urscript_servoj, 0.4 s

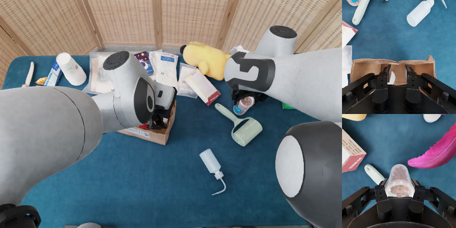R joints 8 19 -12 -127 5 135 -52, 505 -292 74, -18 1 -98, -3 -100 0, 48. L joints -22 6 -3 -142 -37 144 66, 412 9 111, -11 -34 -93, -96 26 2, 30. Camera 147 -11 853, 36 0 -93, 3 -100 1
servoj([0.1326, 0.3329, -0.2086, -2.2122, 0.0880, 2.3602, -0.8997]) # right
rq_move(110) # right
servoj([-0.3775, 0.0980, -0.0517, -2.4784, -0.6462, 2.5203, 1.1590]) # left
rq_move(166) # left

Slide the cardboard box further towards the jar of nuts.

servoj([0.1570, 0.2331, -0.2161, -2.2109, 0.0462, 2.2549, -0.8422]) # right
rq_move(230) # right
servoj([-0.4416, 0.0813, -0.1004, -2.4686, -0.6238, 2.5607, 1.0186]) # left
